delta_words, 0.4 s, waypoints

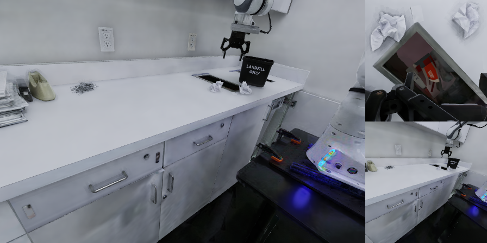R 293 160 1036, -3 100 0, -100 -3 9, 88. Camera 327, 5 49 87, 99 -10 0

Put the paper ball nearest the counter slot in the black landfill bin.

R left 72 down 31 near 71 tipaway 1 ccw 3 tipright 1 open 1
